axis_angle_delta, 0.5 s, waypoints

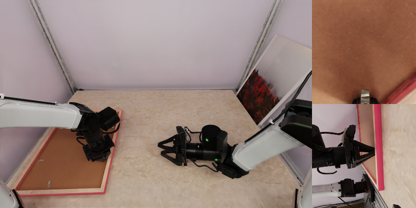R 217 -20 103, 20 96 -20, -5 -20 -98, 50. L 227 222 24, 1 0 -100, 59 -80 0, 7. Camera -86 3 579, 77 0 -64, 0 -100 0

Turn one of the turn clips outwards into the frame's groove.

right position: 0.0 0.0 0.0; gripper: 5.0
left position: -0.2 0.1 -0.3; rotation: 0.01 0.00 -1.00 63.5; gripper: 0.3
